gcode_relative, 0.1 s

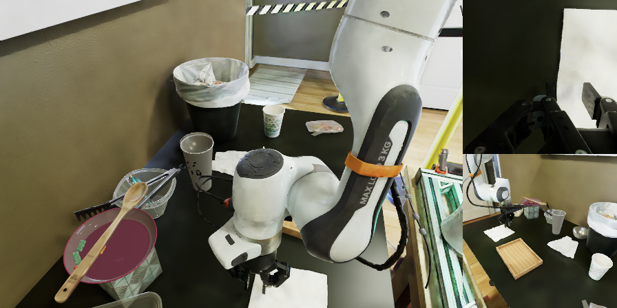R 438 252 36, -1 1 -100, -99 -14 1, 36. Camera 351 561 641, 32 -73 -60, -92 -38 -2

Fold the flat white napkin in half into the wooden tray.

G91 G1 X0.2 Y-0.3 Z-2.8 A0.0 B0.0 C0.0 S35.8
